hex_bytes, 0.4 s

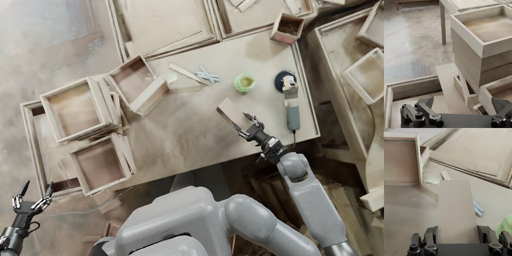R 201 990 74, -50 64 58, 72 -8 69, 56. L -580 895 -179, 4 57 82, 100 0 -5, 89. Camera 1215, 0 100 3, 100 0 0

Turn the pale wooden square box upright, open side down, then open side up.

7C882081296784CCE397E800800800800800800000
